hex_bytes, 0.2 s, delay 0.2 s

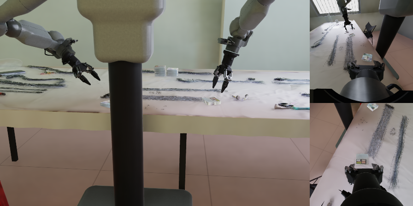R 304 402 1507, -29 95 -9, -29 0 96, 89. L -291 365 1511, 73 63 -28, -36 1 -93, 89. Camera 465, 0 30 95, 100 0 0

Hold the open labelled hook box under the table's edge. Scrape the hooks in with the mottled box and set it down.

8008008008008008000007FD7EF8607947F0850000
